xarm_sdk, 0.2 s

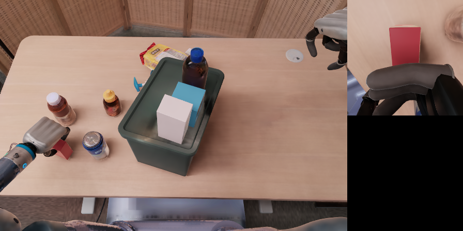R 400 -326 410, -19 8 -98, 86 49 -13, 37, tips -27 93 113, -45 127 133, -46 75 91, -54 66 71, -70 67 55. L 311 375 80, 2 1 -100, 92 -39 1, 32, tips -5 94 117, 12 125 139, 18 75 88, 38 80 89, 57 85 83. Camera -1 -4 860, 48 1 -87, 3 -100 0
right.set_servo_cartesian([400.2, -325.6, 409.8, -172.3, -9.2, 118.7])
right.set_gripper_position(318)
right.move_thumb(-27.0, 92.8, 113.3)
right.move_index(-45.4, 127.4, 133.2)
right.move_middle(-45.8, 75.0, 91.0)
right.move_ring(-54.2, 66.4, 71.3)
right.move_little(-69.8, 67.4, 55.1)
left.set_servo_cartesian([310.7, 374.6, 80.1, 179.4, -1.0, 67.2])
left.set_gripper_position(273)
left.move_thumb(-4.6, 93.6, 117.3)
left.move_index(12.3, 124.6, 139.1)
left.move_middle(18.3, 75.0, 87.8)
left.move_ring(37.8, 79.6, 88.8)
left.move_little(56.5, 84.9, 83.5)

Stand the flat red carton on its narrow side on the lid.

right.set_servo_cartesian([400.0, -325.8, 409.9, -172.2, -9.2, 118.7])
right.set_gripper_position(373)
right.move_thumb(-27.0, 92.8, 113.2)
right.move_index(-45.4, 127.0, 133.1)
left.set_servo_cartesian([310.7, 375.0, 80.1, 179.4, -1.0, 67.2])
left.set_gripper_position(0)
left.move_ring(37.8, 79.6, 88.7)
